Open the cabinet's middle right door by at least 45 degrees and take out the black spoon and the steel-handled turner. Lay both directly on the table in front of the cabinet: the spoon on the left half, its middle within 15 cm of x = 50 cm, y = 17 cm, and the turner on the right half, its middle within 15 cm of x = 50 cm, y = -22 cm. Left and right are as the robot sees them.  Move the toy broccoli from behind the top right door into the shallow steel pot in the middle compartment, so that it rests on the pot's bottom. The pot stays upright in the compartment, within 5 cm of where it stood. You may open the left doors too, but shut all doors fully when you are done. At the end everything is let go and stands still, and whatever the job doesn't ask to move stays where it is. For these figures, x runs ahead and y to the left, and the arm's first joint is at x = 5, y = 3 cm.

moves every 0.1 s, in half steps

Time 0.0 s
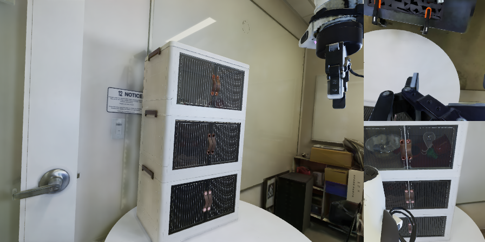C502 R582498336497599488429489431087e668434259

R497506520490512507483
R494512537480522514483
R490520564466538523487
R485526583458548528500
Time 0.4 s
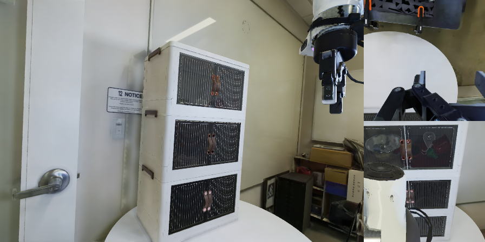C502 R582499341488597480423478440070e666432262

R482530598452556531500
R479530603451558530500
R476526609449558528500
R475524610451558527500
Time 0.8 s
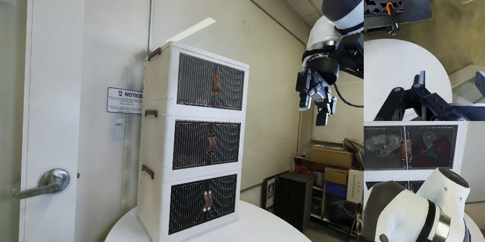C502 R580504353464586463416453472070e659425273

R475524613451558524500
R477526616449560523500
R479528617449560520500
R480530622449560520500
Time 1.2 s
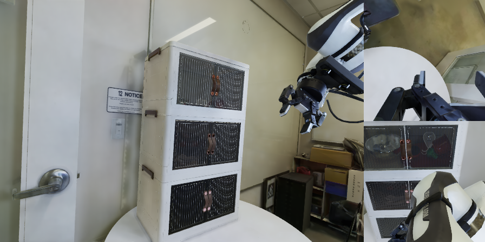C502 R577508367442569458421440511070e650420288

R482530623449558520500
R482532623448558518500
R483532622448558518500
R485532620445556518500
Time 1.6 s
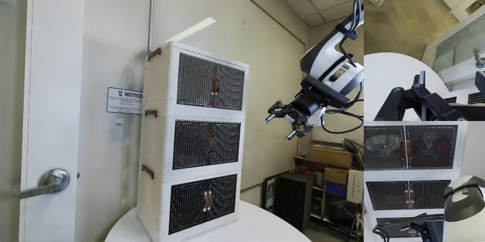C502 R574513384423552464437439548070e642419304

R486532622445556518500
R489532624443554520500
R489534627445554521500
R489538630445554521500
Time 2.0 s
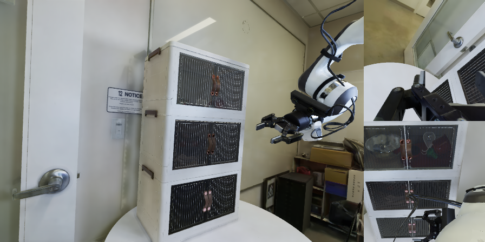C502 R572519400409535478462451579070e633423319

R490540632443554523500
R490542634445552524500
R493544637443552526500
R492546639445552527500
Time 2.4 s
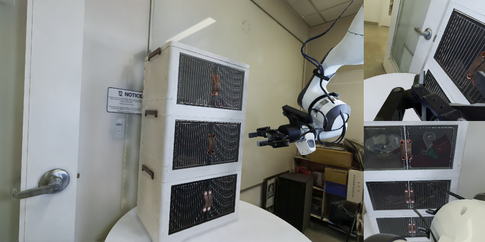C502 R571526419402521498492473596070e626429333

R492548641445550530500
R490550643445550530500
R493534603460534523500
R496520564477518514500
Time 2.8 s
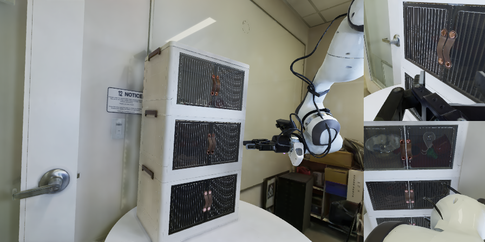C502 R569533436402512517517496598070e621436343

R499502535489506508500
R501488524493504507500
R501484518496502507500
R501484516497502506500
